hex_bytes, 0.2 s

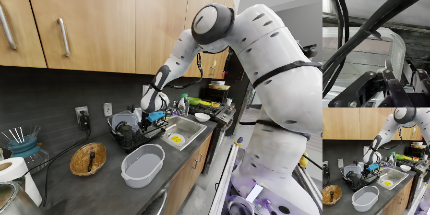R -99 411 670, -12 99 8, -62 -1 -78, 26. Camera 640, 2 31 95, 100 -7 0

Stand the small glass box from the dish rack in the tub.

7FD801813807800804B42
